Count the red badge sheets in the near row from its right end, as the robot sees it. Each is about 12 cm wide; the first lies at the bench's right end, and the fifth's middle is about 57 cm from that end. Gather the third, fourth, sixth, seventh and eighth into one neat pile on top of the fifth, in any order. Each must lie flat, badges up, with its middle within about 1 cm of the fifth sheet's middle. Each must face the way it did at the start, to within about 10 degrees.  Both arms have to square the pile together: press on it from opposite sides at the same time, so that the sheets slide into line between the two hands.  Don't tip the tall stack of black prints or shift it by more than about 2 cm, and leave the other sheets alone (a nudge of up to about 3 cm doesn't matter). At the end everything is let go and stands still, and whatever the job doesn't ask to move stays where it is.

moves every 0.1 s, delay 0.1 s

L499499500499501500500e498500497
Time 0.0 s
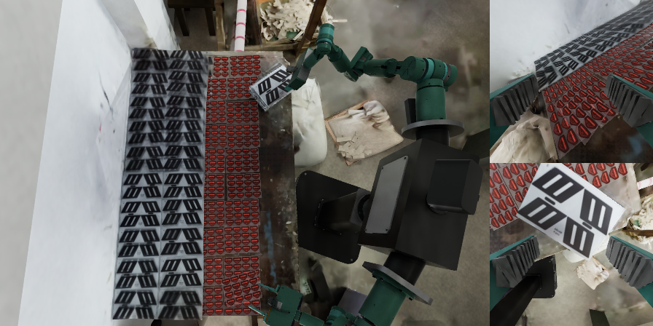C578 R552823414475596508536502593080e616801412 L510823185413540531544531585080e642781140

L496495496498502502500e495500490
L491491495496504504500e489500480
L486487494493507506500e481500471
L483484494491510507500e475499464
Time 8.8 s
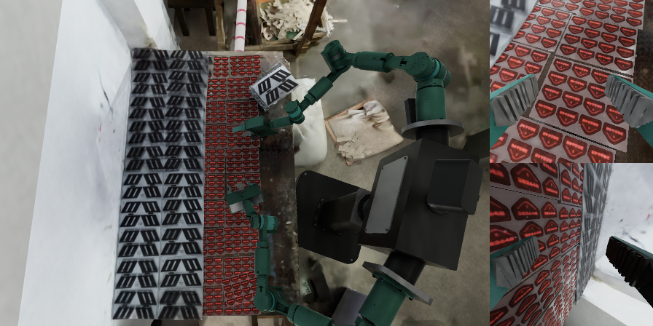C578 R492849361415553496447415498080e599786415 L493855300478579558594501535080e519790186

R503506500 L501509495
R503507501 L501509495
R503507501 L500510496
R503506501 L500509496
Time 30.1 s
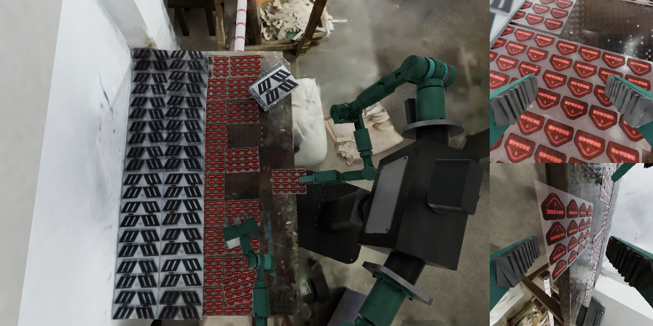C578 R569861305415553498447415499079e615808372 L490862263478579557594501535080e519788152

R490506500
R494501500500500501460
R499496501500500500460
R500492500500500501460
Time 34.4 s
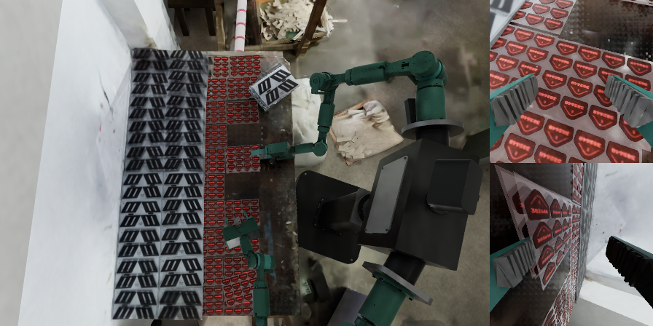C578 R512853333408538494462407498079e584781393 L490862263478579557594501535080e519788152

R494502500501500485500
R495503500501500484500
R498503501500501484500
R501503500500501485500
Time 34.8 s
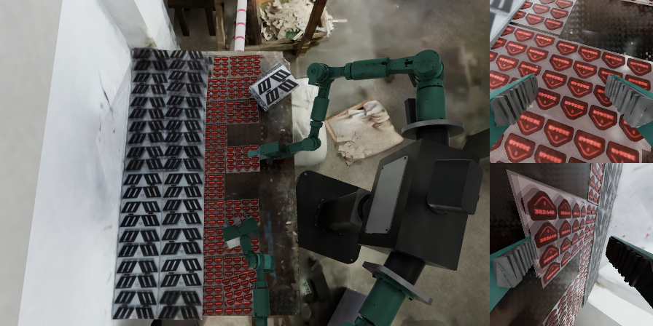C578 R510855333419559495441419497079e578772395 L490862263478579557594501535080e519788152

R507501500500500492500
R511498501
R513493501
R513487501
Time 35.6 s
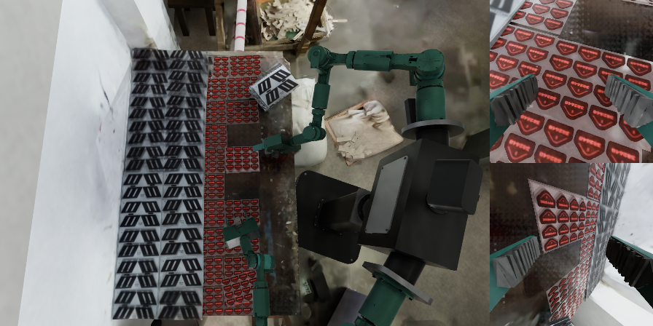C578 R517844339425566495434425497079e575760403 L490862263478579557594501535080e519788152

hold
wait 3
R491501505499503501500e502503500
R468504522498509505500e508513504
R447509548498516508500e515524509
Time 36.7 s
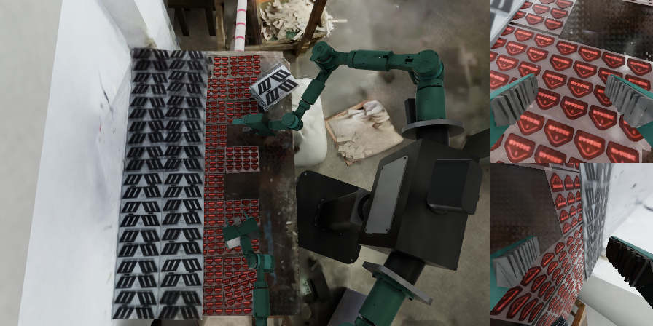C578 R491850374419555520448416516079e584771409 L490862263478579557594501535080e519788152

R497507523502504500500e506506503
R499501504
hold
hold
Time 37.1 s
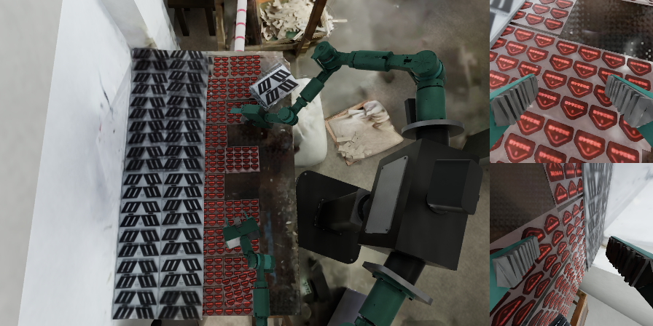C578 R489853385420553527450415517079e587775410 L490862263478579557594501535080e519788152

hold
R505502501 L503505503
R509505501 L505510504
R509505502 L508509502
R509506502 L509508499
R509507502 L511505499
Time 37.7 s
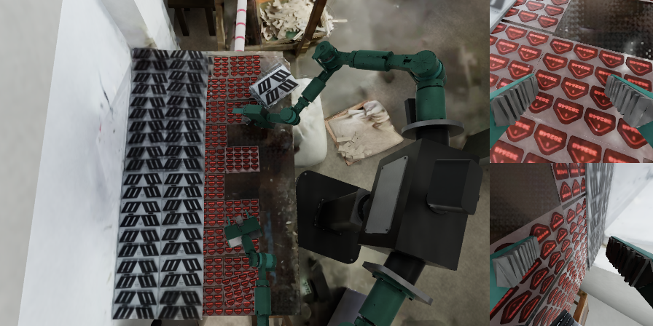C578 R492855385420553527450415517079e588776411 L492863265477578558594501535080e520790153

R508507502 L512502499
R506504497 L512502502
R505502492 L512502505
R505502490 L512501506
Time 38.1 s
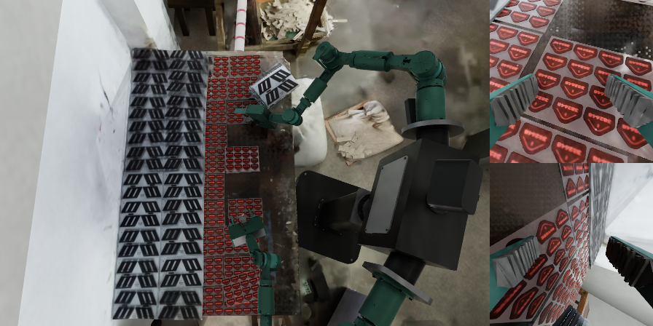C578 R494856386419552527451415517079e589777412 L496864266477578559594501535080e522791153

R504501487 L512502506
R504501486 L512502506
R505501487 L512501506
R507502488 L512501505
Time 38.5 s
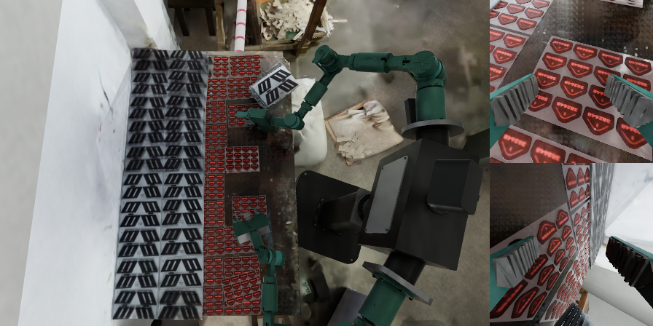C578 R496856380419552528451415517079e589779409 L501864269477578559594501535080e525794155

R508502488 L512501506
R510501490 L512502506
R511501491 L512501506
R512502493 L512501506
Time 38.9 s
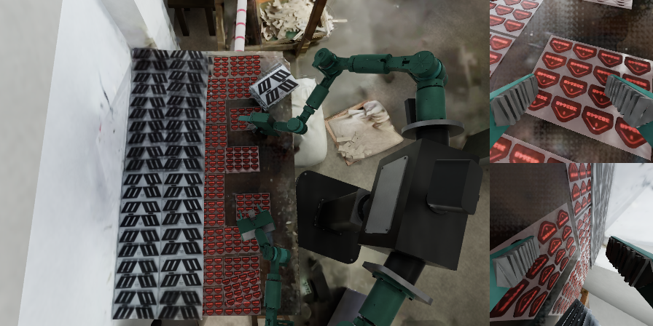C578 R499856376419552528451415517079e589780407 L505864272477578559594501535080e526796157

R512501494 L512502506
R512501495 L512502506
R513501495 L512501506
R514502495 L512501506
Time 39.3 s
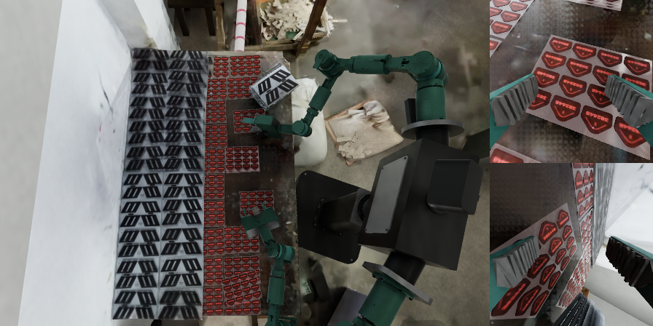C578 R504856373419552528451415517079e590781407 L510864275477578559594501535080e528798160

R513502496 L513502506
R513501496 L513502505
R513501496 L512501505
R514502496 L512501506
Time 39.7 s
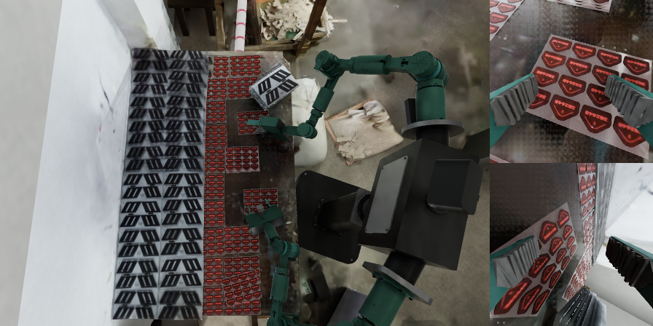C578 R509856371419552527451415517079e591783408 L515864277477578559594501535080e531800163

R514502496 L512502506
R513501496 L512501506
R513502496 L512501506
R513502496 L512502506
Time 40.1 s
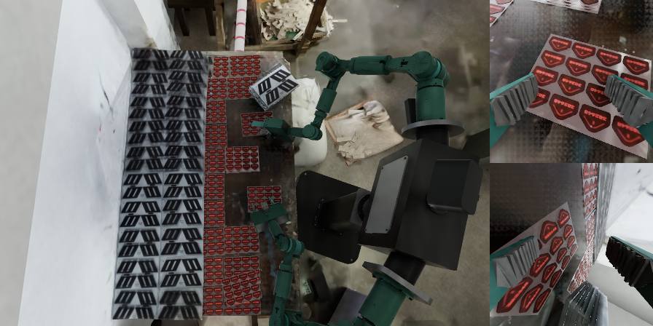C578 R515856369419552527451415518079e593784408 L520864281477578559594501535080e533802166

R513501496 L512501506
R514501496 L512501506
R514502496 L512501506
R514502496 L512501506
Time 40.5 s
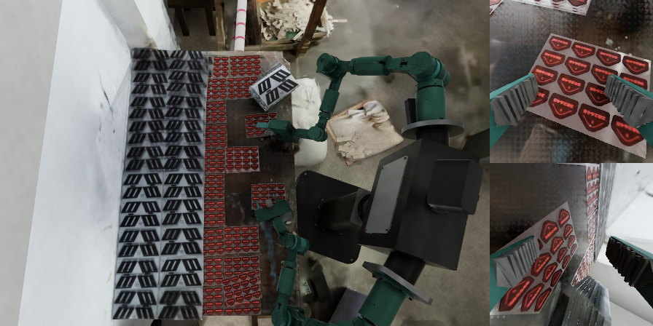C578 R520856368419552527451415518079e594785408 L525864283477578559594501535080e535804169

R513501496 L512501506
R513502495 L512502506
R514502496 L512501506
R514501496 L512501506
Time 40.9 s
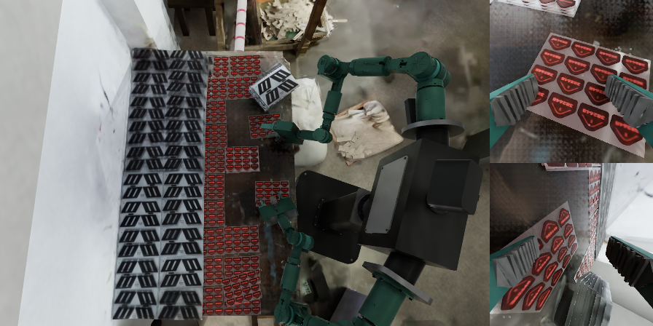C578 R525856366419552528451414518079e596787408 L529864286477578559594501535080e538805172

R513502496 L512502506
R513502496 L512502506
R514501495 L511501506
R514502495 L512501506
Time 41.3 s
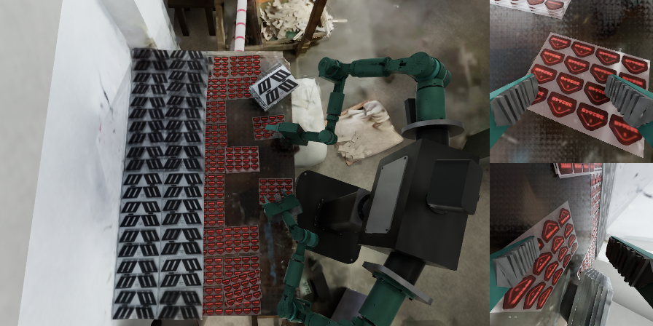C578 R531856364419552528451414518079e598789407 L535864290477578559594501535080e541807176

R513502496 L512501506
R514501496 L512501506
R514501496 L512501505
R513502496 L512501506
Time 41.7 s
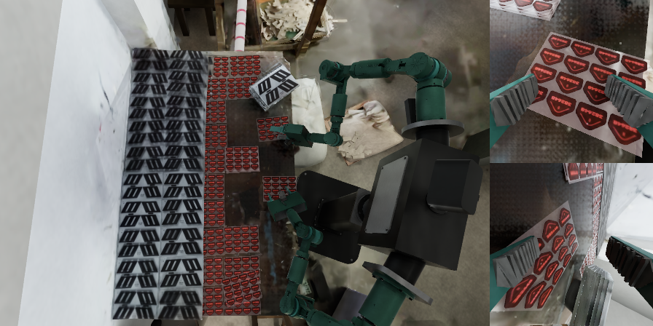C578 R537856363419552528451414518079e599791406 L540864293477578559594501535080e544808179

R514502495 L511501506
R514501495 L512501506
R514502496 L512501506
R513502496 L512501506
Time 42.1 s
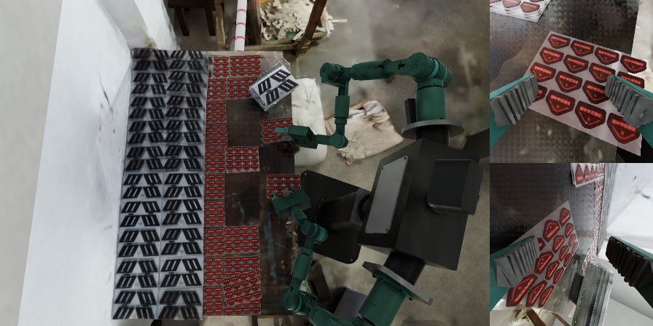C578 R542856361419552528451414518079e601793405 L544864295477578559594501535080e547809183

R513502495 L512501506
R514501495 L512501506
R514501496 L511501506
R514502496 L511501506
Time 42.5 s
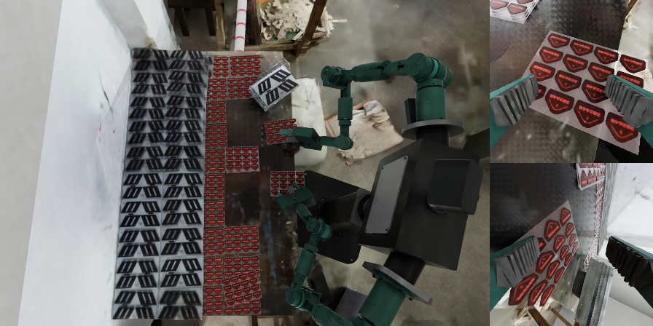C578 R547856359419552528451414518079e603795404 L550864299478578559594501535080e550809186

R514502496 L512501506
R512497497500494500500 L507493502
R510492499500489500500 L502485497
R516483507500488499500 L496470491
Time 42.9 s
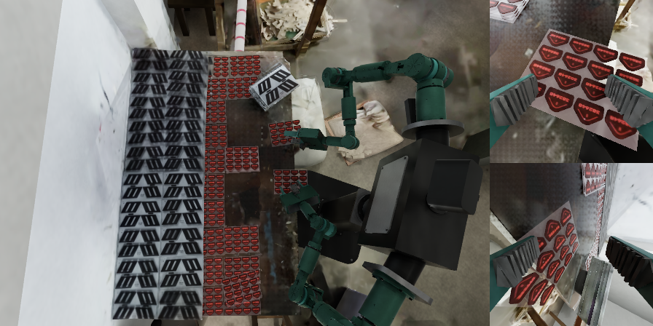C578 R554856357418553522450415515079e604795406 L553863299478579558594501535080e552809188

R521475512500487500500 L493456488
R521473515500487500500 L488454484
R520473516500487500500 L487456480
R510485510501493500500 L492476488
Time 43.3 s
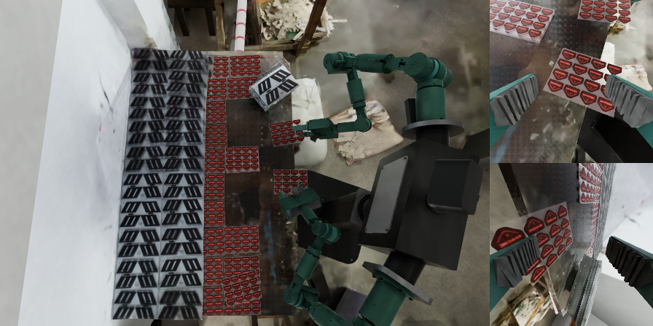C578 R562845362415553505447415505079e605787419 L550845293478579558594501535080e547808187

R501497504 L498495498
hold
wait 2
L497503498e497499497
L490510493499501500500e490497489
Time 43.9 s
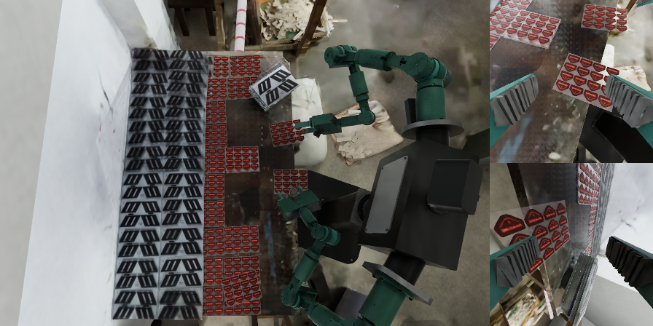C578 R564843364415553503447415502079e605783424 L548841291478578558594501535080e544807185

L479518487499503501500e481494478
L469525479499504501500e474490467
L461529470498503501500e469485459
L454530462498503501500e467479453
